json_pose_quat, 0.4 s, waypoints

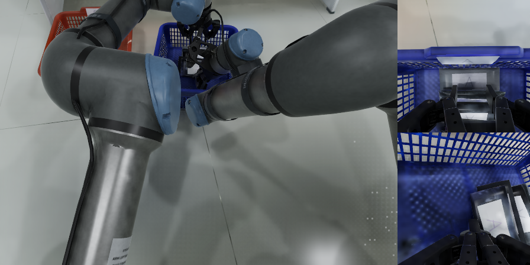R 731 -16 24, 48 39 -79, 88 -27 40, 1. L 864 -23 65, 22 -1 -98, -6 -100 -1, 44. Camera 0 -3 703, 60 -2 -80, -1 -100 2
{"right": {"position": [0.731, -0.016, 0.024], "rotation": [0.006, 0.726, 0.606, 0.326], "gripper": 0.001}, "left": {"position": [0.864, -0.023, 0.065], "rotation": [0.001, 0.993, -0.032, 0.111], "gripper": 0.044}}

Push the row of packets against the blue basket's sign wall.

{"right": {"position": [0.730, -0.016, 0.025], "gripper": 0.000}, "left": {"position": [0.876, -0.023, 0.061], "rotation": [0.002, 0.994, -0.031, 0.108]}}
